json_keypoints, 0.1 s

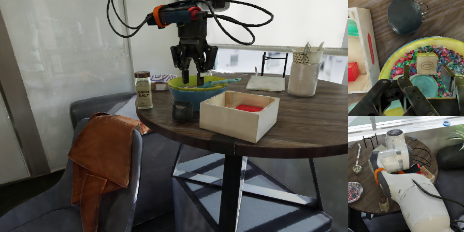R 570 -300 84, 0 0 -100, 14 99 -1, 49. Camera 76 -607 215, 74 57 -37, 59 -80 -5
{"arm": {"points": [570.1, -299.5, 204.1, 564.9, -334.0, 84.3, 574.3, -266.1, 83.9]}}

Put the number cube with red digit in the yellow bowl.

{"arm": {"points": [564.3, -324.0, 224.8, 549.8, -357.3, 105.5, 573.2, -293.8, 104.1]}}
